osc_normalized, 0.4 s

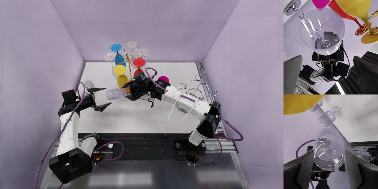R 269 107 260, 45 58 -68, -65 -32 -69, 56. L 241 225 250, 60 -73 -33, 69 26 67, 91. Camera -110 11 858, 51 0 -86, 0 -100 0

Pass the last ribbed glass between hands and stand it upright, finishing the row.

[0.006, 0.006, 0.009, 0.008, -0.004, -0.003, 0.01, 0.064, -0.056, -0.092, -0.003, 0.006, 0.002, -1.00]
